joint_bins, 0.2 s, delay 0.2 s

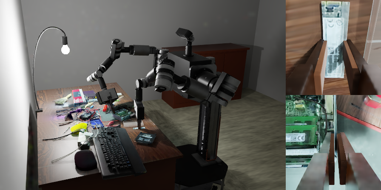R joints 5 85 -24 -56 143 61 -78, 527 -76 44, -20 54 -82, 93 36 0, 3. L joints -29 89 31 -104 -116 57 -76, 412 141 14, 0 -1 -100, -18 -98 1, 15. Camera 947 1676 824, -32 -88 -34, -94 34 0

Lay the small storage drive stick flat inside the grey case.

128 128 128 128 128 128 128 0 124 129 122 133 121 135 132 40
